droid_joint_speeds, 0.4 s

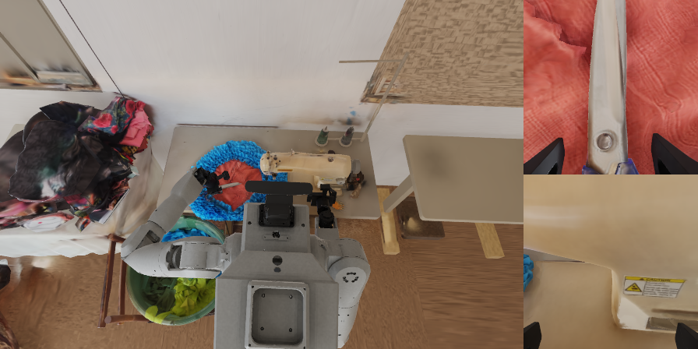R joints 31 -4 -2 126 -4 -27 0, 441 -249 146, 92 -1 -38, -1 -100 1, 89. L joints 7 50 -29 -97 -6 36 58, 492 274 21, 12 -34 -93, -94 -35 0, 58. Camera -185 41 1474, 47 0 -88, 2 -100 1

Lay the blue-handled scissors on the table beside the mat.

[0.00, 0.00, 0.00, 0.00, 0.00, 0.00, 0.00, 0.01, 0.01, -0.01, -0.01, 0.01, 0.00, 0.00, 0.00, 0.38]
